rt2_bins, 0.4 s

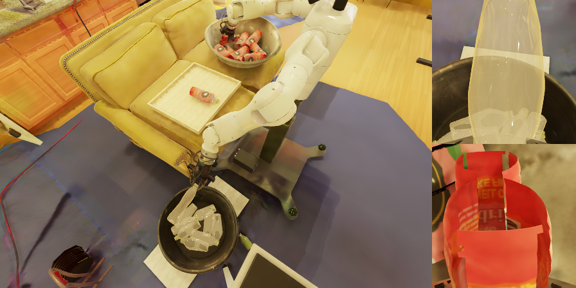R 633 -393 265, 34 -32 -89, 71 -53 46, 33. L 216 721 201, 4 64 -77, 100 -3 3, 28. Camera -50 938 1127, 28 -44 -85, -86 -50 -2

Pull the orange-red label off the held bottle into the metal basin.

0 129 127 124 123 129 130 188 127 132 126 126 130 133 201
